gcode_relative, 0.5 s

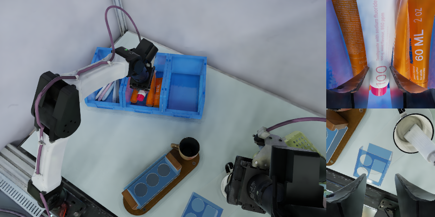R 282 -147 232, 33 29 -90, 35 -92 -17, 41. L 492 286 46, 35 12 -93, 29 -96 -2, 25. Camera 149 -28 770, 38 24 -89, 52 -86 -2

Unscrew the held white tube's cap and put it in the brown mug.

T1 G91 G1 X-23.4 Y128.6 Z7.2 A23.0 B10.5 C-16.6 S47.5
T2 G91 G1 X-57.2 Y-20.1 Z101.8 A-12.5 B6.2 C10.7 S0.0
